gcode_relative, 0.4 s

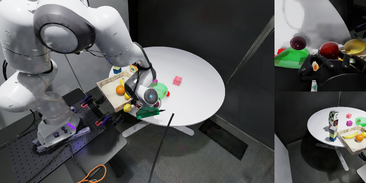R 436 -157 38, 26 48 -84, -87 50 2, 77. Camera 55 -542 758, 46 48 -75, 73 -69 0

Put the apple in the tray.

G91 G1 X-14.4 Y17.2 Z76.4 A0.0 B-0.2 C-0.1 S37.3
